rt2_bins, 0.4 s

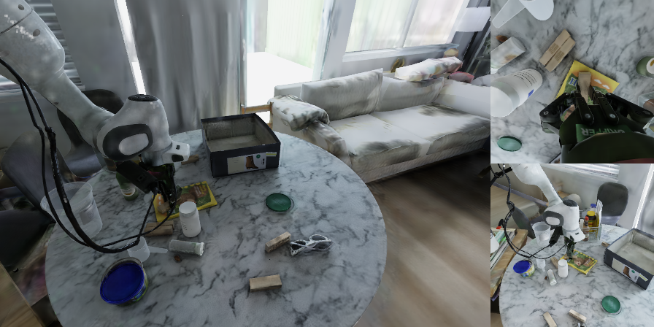R 539 -18 26, 0 0 -100, 8 100 0, 25. Camera 216 -545 561, 67 48 -56, 58 -82 0

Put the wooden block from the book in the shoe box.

0 138 129 174 129 118 115 254
